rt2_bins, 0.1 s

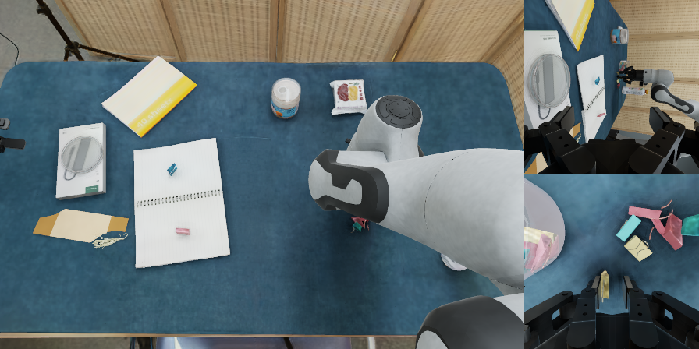R 544 -196 22, 0 0 -100, -84 54 0, 24. L 551 536 158, 7 -96 -26, 2 -26 97, 85. Camera 234 -14 824, 37 3 -93, 7 -100 -1

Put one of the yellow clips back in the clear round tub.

0 129 127 139 128 128 128 255 128 128 128 128 128 128 1
